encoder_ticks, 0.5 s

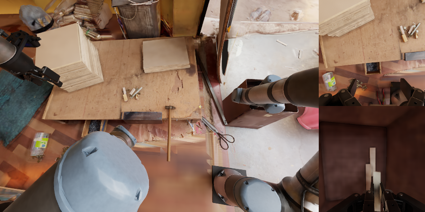R joints -95 -130 -117 -36 89 83, 448 -488 -142, -22 -1 -97, -97 -2 22, 14. L joints -35 -68 -108 -94 90 54, 297 502 331, -1 0 -100, 2 -100 0, 88. Camera 81 -4 767, 36 11 -93, 13 -99 -7
963,570,715,1644,3056,2995,14,1650,1276,820,975,3077,2661,88

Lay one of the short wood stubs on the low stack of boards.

961,565,715,1648,3057,2998,27,1650,1276,820,975,3077,2661,88
